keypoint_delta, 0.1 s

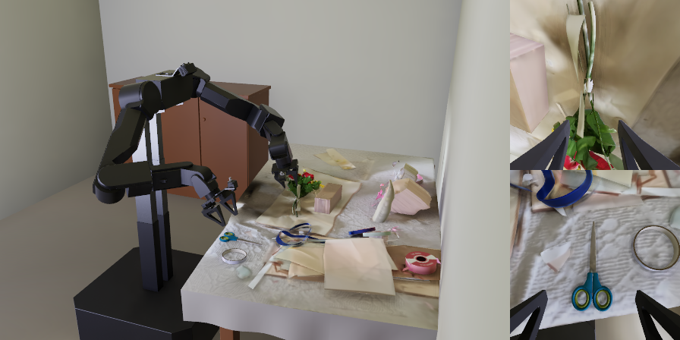R -91 713 1472, 55 80 -25, -41 1 -91, 90. L 142 702 1756, 29 95 14, -95 26 19, 48. Camera 795, 0 34 94, 100 0 0

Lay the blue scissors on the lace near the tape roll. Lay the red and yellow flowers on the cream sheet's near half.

R491482499521482499521482489 L491459509509500502515492495
